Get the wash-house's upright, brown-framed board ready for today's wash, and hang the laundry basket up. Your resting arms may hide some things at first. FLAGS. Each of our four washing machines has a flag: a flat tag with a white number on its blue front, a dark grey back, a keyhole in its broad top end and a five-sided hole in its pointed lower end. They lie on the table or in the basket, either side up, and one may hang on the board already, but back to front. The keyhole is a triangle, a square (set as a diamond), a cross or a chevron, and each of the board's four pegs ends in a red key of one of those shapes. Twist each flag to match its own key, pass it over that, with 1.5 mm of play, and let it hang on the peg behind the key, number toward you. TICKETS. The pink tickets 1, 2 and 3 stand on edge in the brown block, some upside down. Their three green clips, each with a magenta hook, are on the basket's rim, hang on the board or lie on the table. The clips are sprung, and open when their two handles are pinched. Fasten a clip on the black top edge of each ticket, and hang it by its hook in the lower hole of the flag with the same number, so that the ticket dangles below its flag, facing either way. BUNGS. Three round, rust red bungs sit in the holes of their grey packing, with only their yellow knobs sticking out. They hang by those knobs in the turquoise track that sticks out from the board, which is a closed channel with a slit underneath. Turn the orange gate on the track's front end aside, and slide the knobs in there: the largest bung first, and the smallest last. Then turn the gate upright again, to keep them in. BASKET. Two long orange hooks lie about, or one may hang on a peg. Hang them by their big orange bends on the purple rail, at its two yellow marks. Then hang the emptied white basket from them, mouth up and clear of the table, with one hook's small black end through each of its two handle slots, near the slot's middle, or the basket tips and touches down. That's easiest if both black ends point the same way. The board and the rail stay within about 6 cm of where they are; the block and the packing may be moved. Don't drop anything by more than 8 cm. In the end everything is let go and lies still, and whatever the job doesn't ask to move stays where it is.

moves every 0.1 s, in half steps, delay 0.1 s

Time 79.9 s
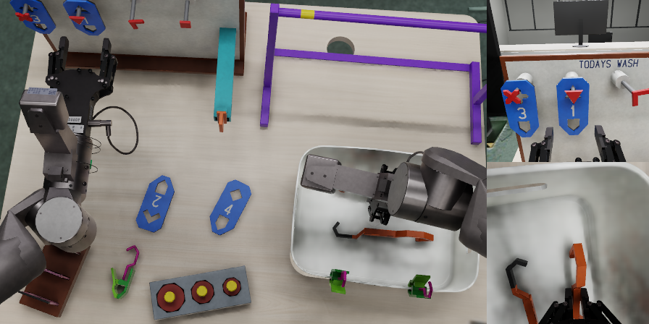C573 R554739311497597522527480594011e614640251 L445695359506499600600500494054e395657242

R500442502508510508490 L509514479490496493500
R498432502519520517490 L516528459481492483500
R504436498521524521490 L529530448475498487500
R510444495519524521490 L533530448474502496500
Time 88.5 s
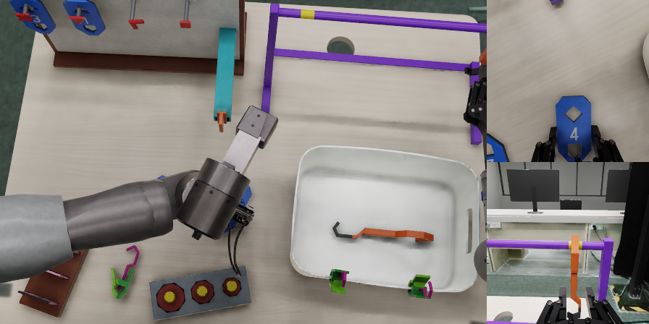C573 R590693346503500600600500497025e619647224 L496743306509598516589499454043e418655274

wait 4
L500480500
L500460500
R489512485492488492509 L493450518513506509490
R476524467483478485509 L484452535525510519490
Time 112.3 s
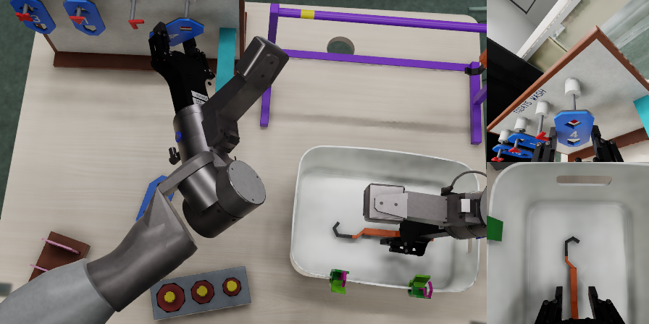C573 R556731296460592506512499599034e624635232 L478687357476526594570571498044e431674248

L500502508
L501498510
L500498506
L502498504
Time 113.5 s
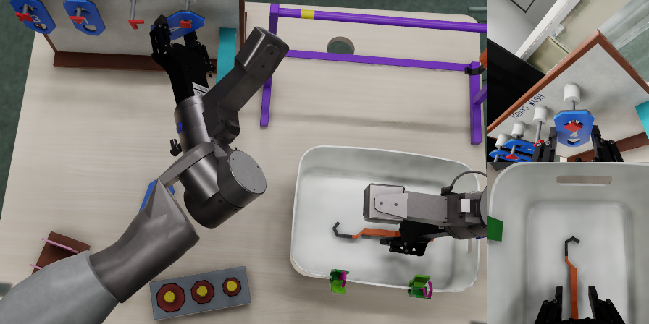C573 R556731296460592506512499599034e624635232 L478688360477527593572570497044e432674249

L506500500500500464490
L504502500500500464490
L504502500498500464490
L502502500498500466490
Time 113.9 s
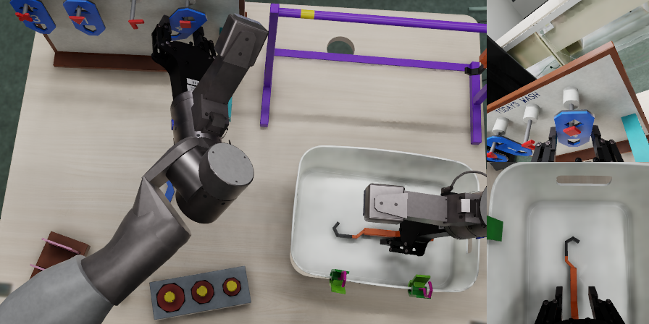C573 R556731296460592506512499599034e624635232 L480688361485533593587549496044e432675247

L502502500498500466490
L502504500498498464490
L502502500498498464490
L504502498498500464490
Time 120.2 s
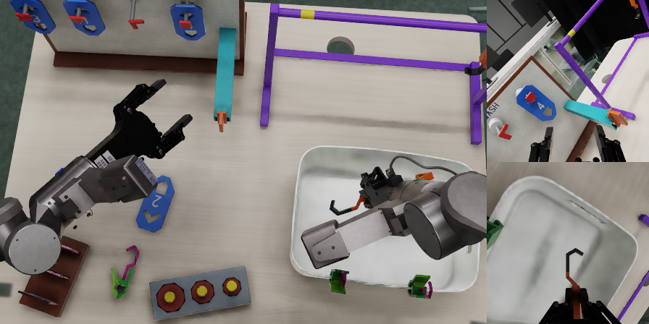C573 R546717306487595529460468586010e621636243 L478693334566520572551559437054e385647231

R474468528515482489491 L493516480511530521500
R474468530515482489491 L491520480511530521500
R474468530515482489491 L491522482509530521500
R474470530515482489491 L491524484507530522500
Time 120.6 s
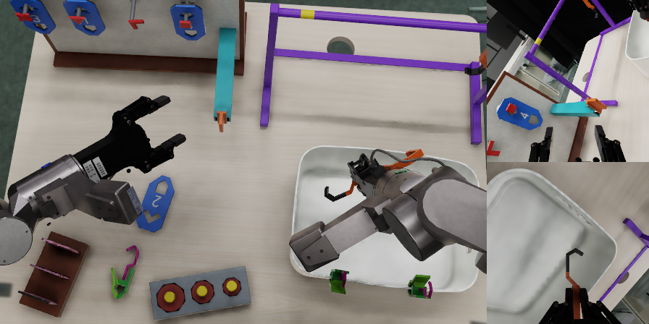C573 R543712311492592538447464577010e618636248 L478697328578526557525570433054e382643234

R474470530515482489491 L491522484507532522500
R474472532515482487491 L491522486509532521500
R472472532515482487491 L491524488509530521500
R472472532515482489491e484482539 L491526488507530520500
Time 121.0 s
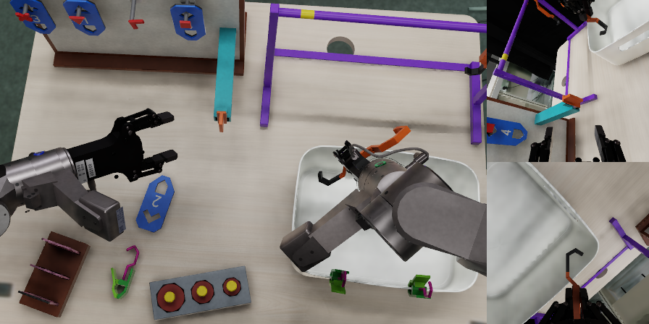C573 R539708317496589546435463566010e615636254 L477703324584537539498576435054e381641238

R476474531515482489491e486476539 L493526488507530520500
R478472537517482487491 L492528492507530522500
R476472535515482487491 L493528490505530522500
R476474531515482487491 L494530492507530522500
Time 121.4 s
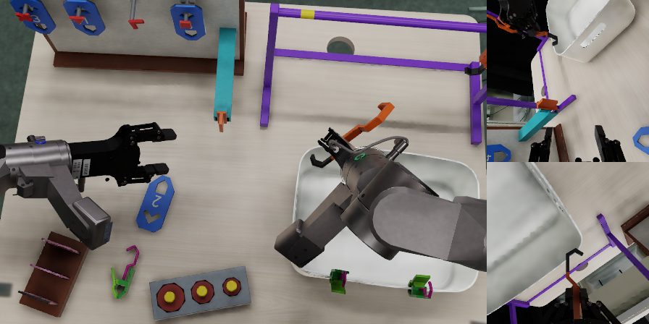C573 R535704323498584555424463553010e612633260 L475709320584549521471576442054e383641242

R478476531515482487491 L494530492507530522500
R478480529515482487491 L494530494507530522500
R478478531515482487491e484474533 L494530494507530522500
R478480529515482487491e484470533 L494532494507530522500
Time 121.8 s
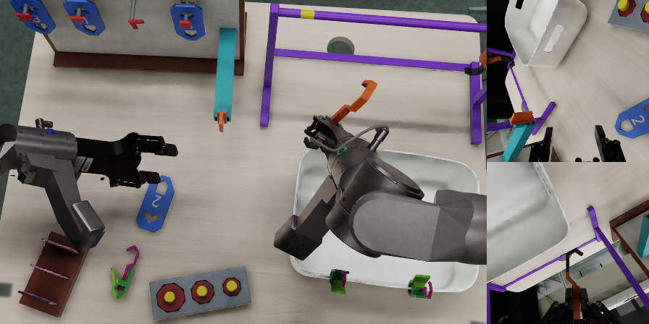C573 R532701328498578562415466540010e609632265 L473716317578562505446571455054e386643248

R480476535517482487491 L494532494507530522500
R480480531515482487491 L496530496507528522500
R480482529515482489491 L496530496507528522500
R480484527515482489491 L496528494509530523500
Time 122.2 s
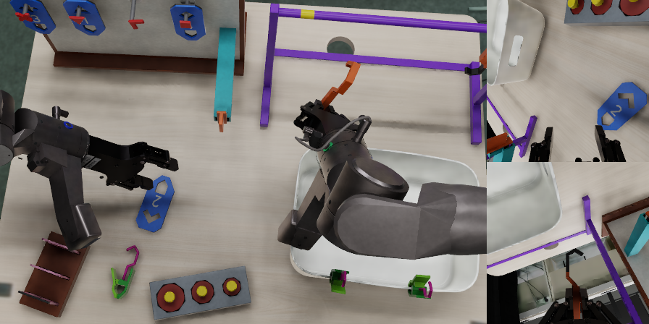C573 R528698334497571570407472525010e606628270 L471724315566575493427562472054e390645254

R484486527513482487491e485480521 L494528494509528523500
R482486527515482487491e485478521 L496524494509528523500
R484484529517482487492 L496524494511528525500
R485488523515482487491 L498518494511526525500
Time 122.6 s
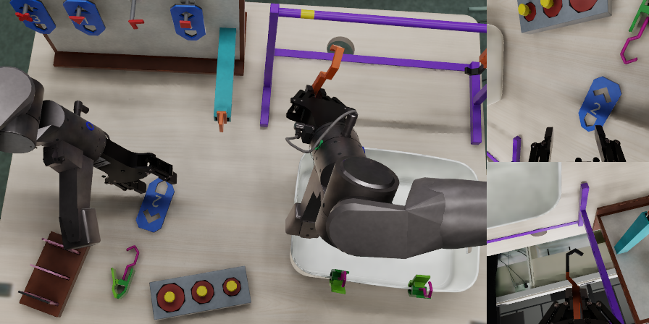C573 R526696339494564577403479511010e604625273 L468730313549586487413548493054e393646260

R487490523513484487491 L500514492511524525500e508484530
R487492521513484487491 L500508492514524527500e506480530
R487492521515482487491 L495506490514524529500
R489496519515482487492 L499502490516522529500
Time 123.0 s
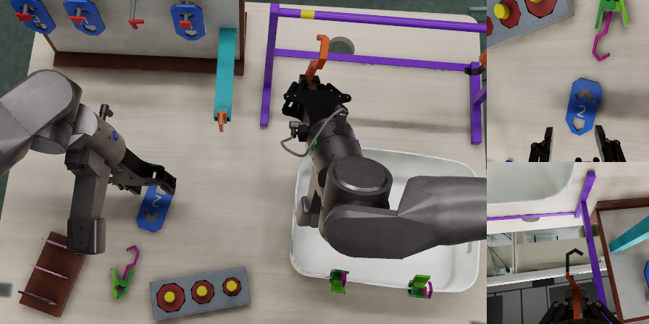C573 R524695344491557582401488497010e602624274 L466734312528595488405529512054e395644265

R493496518515482487491 L501498488516522529500
R493498516515482487491 L503494486516520529500
R495500516515484487492 L505490488516518529500
R497498514508490494491 L507492490509512516500e510480527
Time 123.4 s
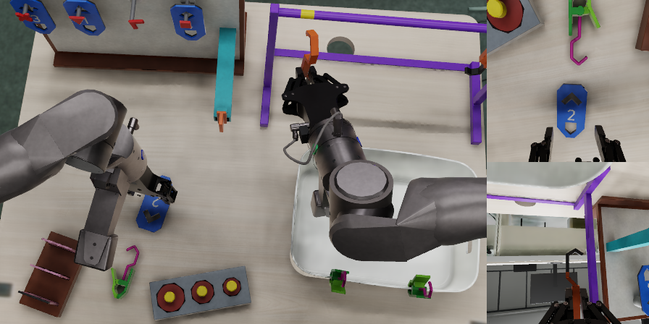C573 R523696347485549586401498484010e602623275 L465734310504600498404504527054e398644268

R497496514 L510496495e501474524
R499492518 L496498504
R499492518
R495490516
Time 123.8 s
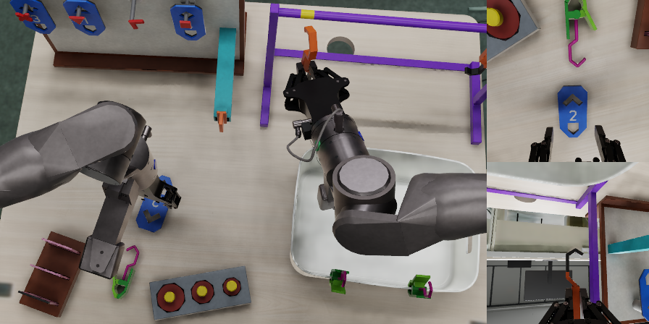C573 R523696349484548586402501481010e602623275 L466733309500600500405500531054e399641271

R495490512 Le501484512
R494492506 Le501484512
R494492502 L496498504
R492492502
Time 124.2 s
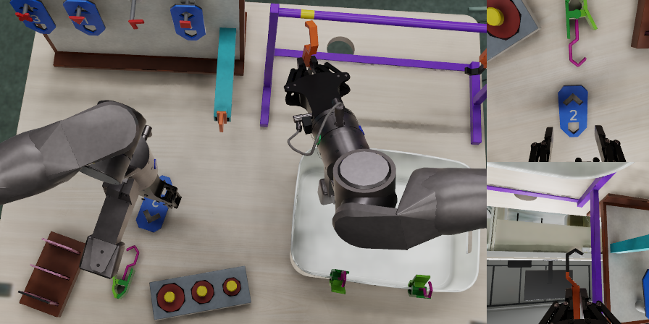C573 R524696351484548586402501481010e601623276 L466733309500600500405500531054e399640272

R492492502
R494492502
R496494502
R498496500
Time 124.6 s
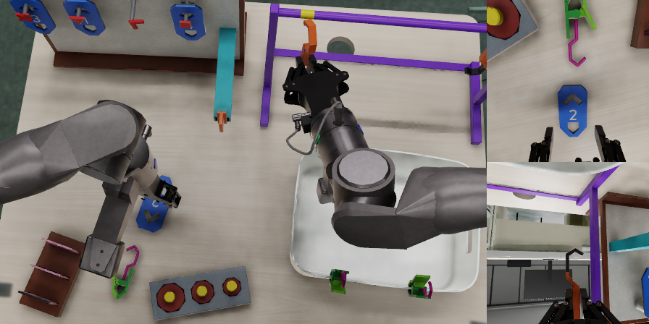C573 R523696351484548586402500481010e601622276 L466733309500600500405500531054e399640272

hold
hold
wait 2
R499500518498500500492
R500502536496502498492
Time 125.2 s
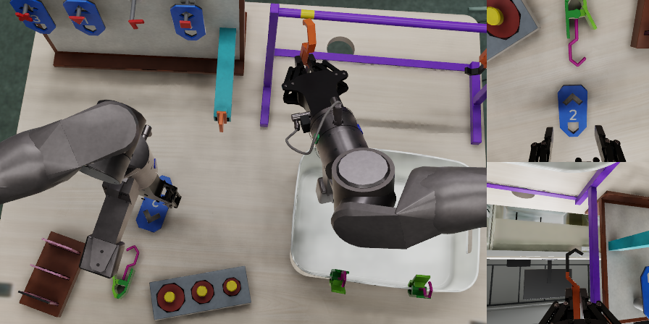C573 R523695351483548586402500481010e601622276 L466733309500600500405500531054e399639273

R501498546
R498498540498500500491
R500498530
R501506516
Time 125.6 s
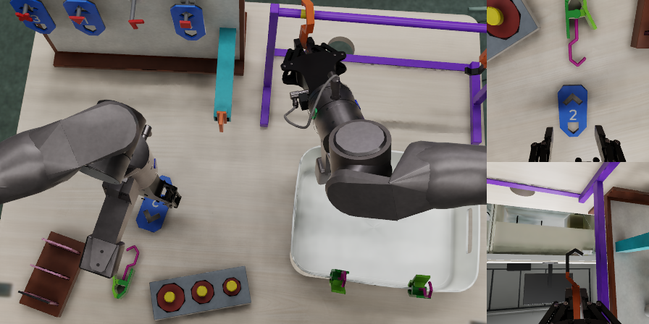C573 R523696359484550585402500481010e599622278 L466733309500600500405500531054e399639273

R498514504
R498520498
R498514498
R500512500
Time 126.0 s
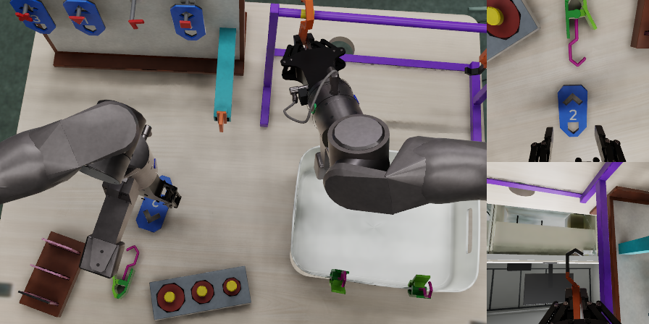C573 R523697360484550585402500482010e598623278 L466733309500600500405500531054e399639273

R500514500
R500518500
R498516498
R498510498500500500525
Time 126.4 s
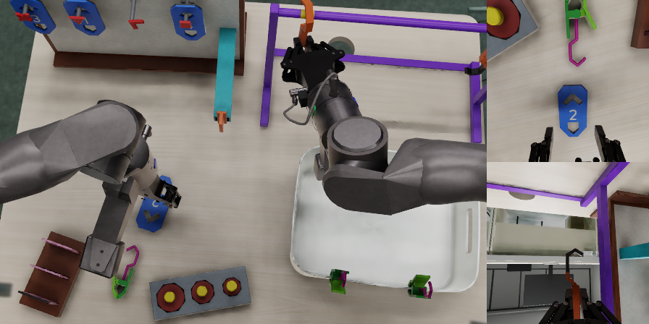C573 R523700361484550585402500482010e597624278 L466733309500600500405500531054e399639273

R500506498500500500525
R500504498500500500520
R500504498500500500505
R500504498
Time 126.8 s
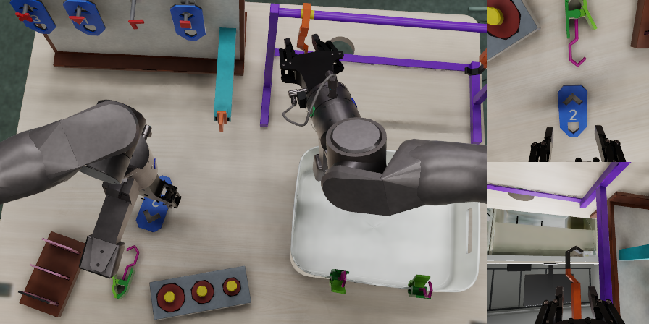C573 R523700361484550585402500481034e597624278 L466733309500600500405500531054e399639273

R500504498
hold
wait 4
R503492488 L500518500
R505486476 L498532500
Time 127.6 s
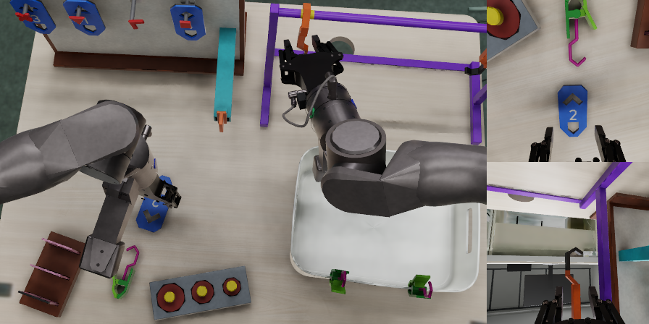C573 R523700360484550585402500482034e597624278 L466733309500600500405500531054e399640273

R505486478 L500530496
R505486484 L502524496
R507488486 L502520498
R505488486 L502518496
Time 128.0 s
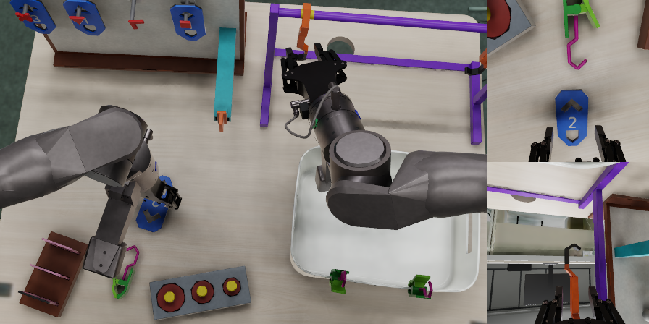C573 R523698356484550585402500481034e599623277 L465738310500600500405500530054e400641272

R505490488 L502516496
R503490490 L502514496e508500508
R504494494 L502510498e506496508
R502496498 L500508502
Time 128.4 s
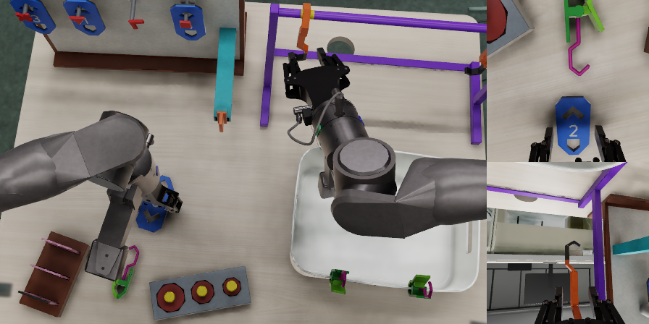C573 R524697353484550585402500481034e601622276 L465741309500600500405500530054e401642273

L502512502
R502496502 L502510498
R502498502 L502506496498502502478
L502502498500502502478
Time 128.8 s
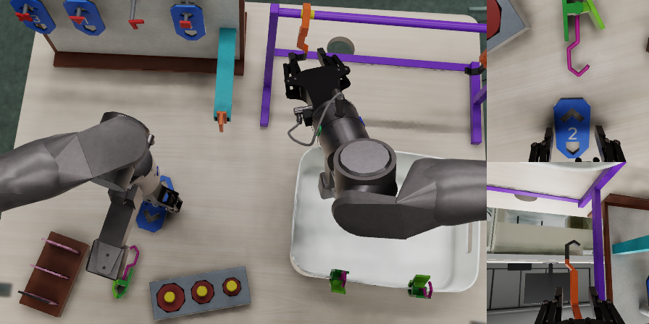C573 R524696353484550585402500481034e601622276 L465743309500600500405500530050e401642273

L502500500500500500486
L502500498500500500489
L502500498500500500489
L502500500500500500489
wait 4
L500480500
L500460500
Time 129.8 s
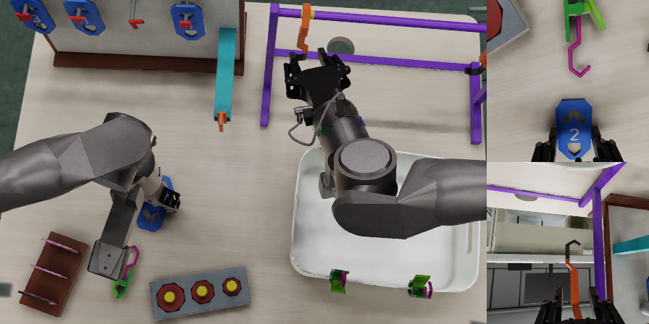C573 R524696353484550585402500481034e601622276 L466743309499600499405499531043e401642273

R507502490492506502516 L490456507494490492490
R513502479484512503516 L482464507485478483490
R513500477482514505510 L475470511483472481490
R511498477482512505500 L475470513483472481490
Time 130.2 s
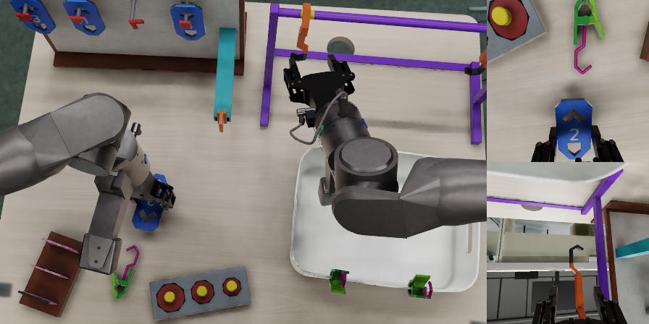C573 R526697350488556582401497488049e602621275 L464735308508599491403509521043e397638272

R513500475482512505500 L479470513485474479490
R513498475482512505500 L479472515485474479490
R515500475482514505500 L483474513485474479490
R515498475484514505500 L485476513487474479490
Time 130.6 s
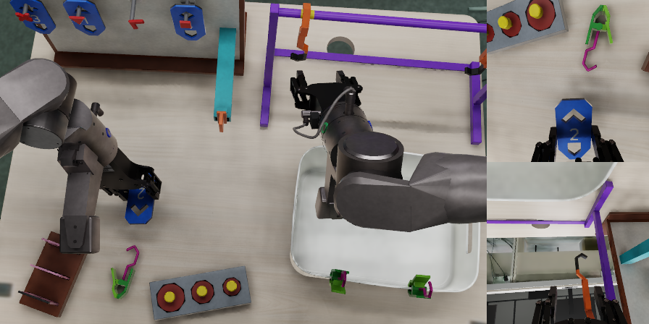C573 R529698345494567574400493498049e604620274 L462729309526595482404527500043e392635268

R514498473484512505500 L487476511487474477490
R516500473482512505500 L488478509487474475490
R518500473482512507500 L491478511487474475490
R516498473482512507500 L493480510489474475490
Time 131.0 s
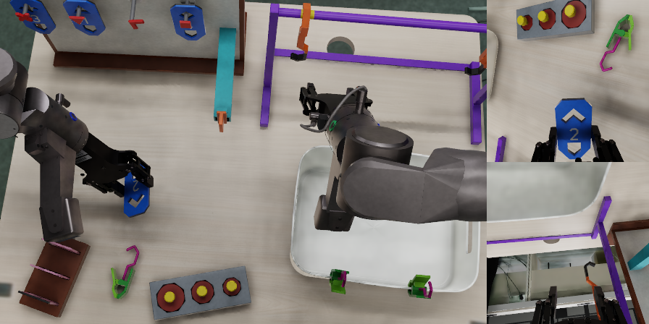C573 R533699339497576565401489509049e606620273 L461724311547586479412543479043e389634265

R518500471482514505500 L495480512489474475490
R518498473484514505500 L495480510489474475490
R518500471484512507500 L497478512490474475490
R518500471482512507500e514478491 L497480510490476475490
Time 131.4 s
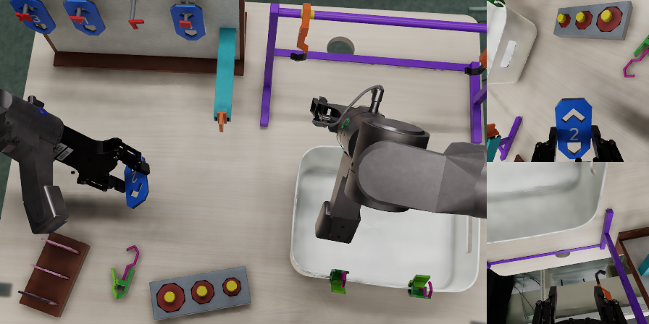C573 R536699333500584555403487520049e609618271 L461719313566573483428556460043e386634261

R520500471482514507500e514476493 L499480510490476473490
R521496475484514507500 L501480510488474473490
R522500469484512507500 L501480510488476473490
R522500469484512507500 L503480510490476473490
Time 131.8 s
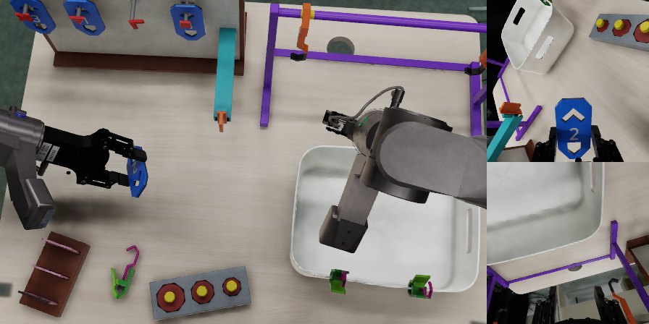C573 R540700326500590543406485531049e612616268 L463714315582556491449566444043e385635257

R522500469484514507500 L503480512492476472490
R520500469484514507500e515482485 L503480510492476472490
R520502467482512509500e517478485 L503480510490476473490
R524500471484512509500 L505480510490476473490
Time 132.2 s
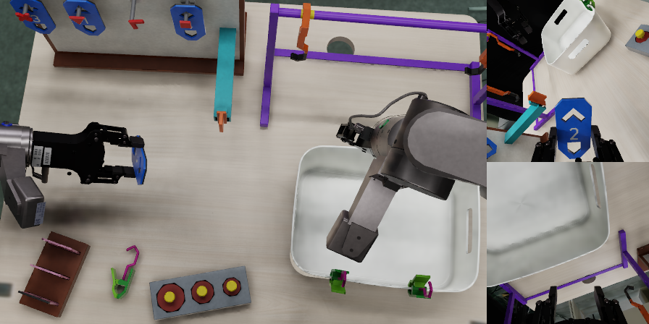C573 R544700319498595531411484542049e615614264 L464709318593537504475570433043e384637254

R526500468484514507500 L507480510490476473490
R522502467484514507500 L509480510490476473490
R518502471486512509500 L506480508492478474490
R516502473488510507500 L506484506493482478490
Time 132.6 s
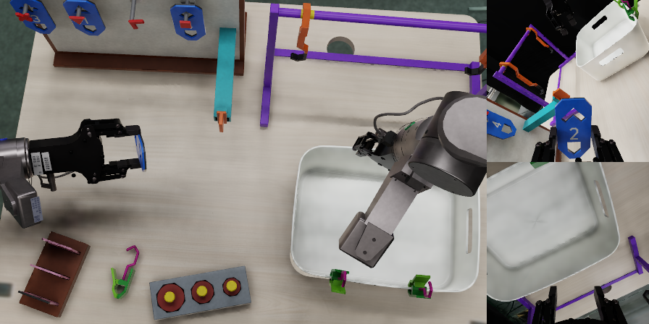C573 R549700313494598521417484553049e619612260 L465704321596519519501568427043e384640251

R515502477490508505500e511486485 L506486506493486482490
R507500486494504502500e504482496 L504492502497492490490
R508498492496504502500 L504492502500494492490
R507500490496504504500 L504490504497492490490
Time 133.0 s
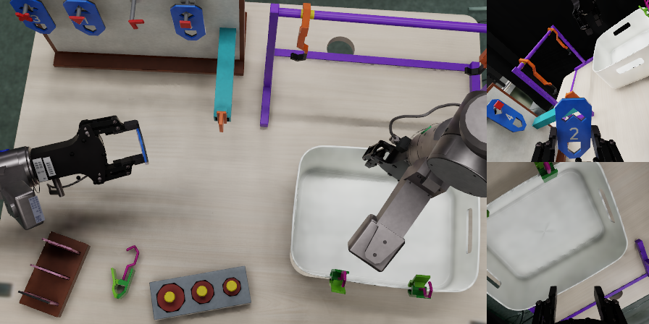C573 R551701309492599515420485558049e621610257 L466702322596509527515565425043e385642249

R509502487494504504500 L504490504495492490490
R507502486494504502500 L504492504497492490490
R507502488494506502500 L504492504497492490490
R505502488494506502500 L504492502498494492490
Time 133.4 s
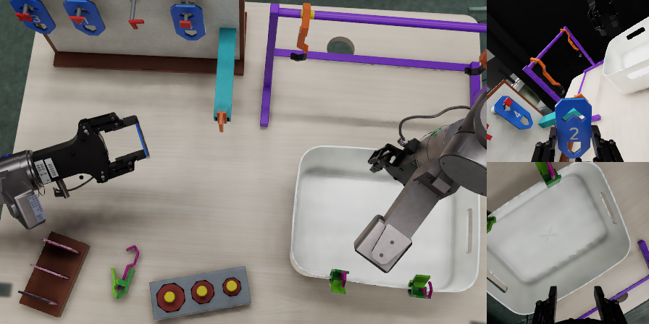C573 R553701307490599512422484561049e622610255 L467700323594503533524562425043e385643248

R504502494e502488500 L502494502
Re500488502
hold
hold
